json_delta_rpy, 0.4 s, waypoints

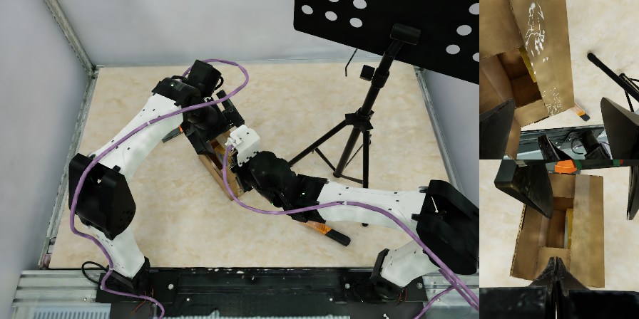R 259 56 170, 71 60 -36, 66 -75 2, 0. L 336 77 169, 28 -28 -92, 44 -82 38, 88. Camera -158 16 950, 48 3 -87, 0 -100 -3

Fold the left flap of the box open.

{"right": {"position": {"x": -3.6, "y": -0.8, "z": -16.5}, "rotation": {"roll": -0.6, "pitch": 2.0, "yaw": 0.7}}, "left": {"position": {"x": -0.4, "y": 1.8, "z": 10.9}, "rotation": {"roll": 0.7, "pitch": 1.6, "yaw": 10.4}}}
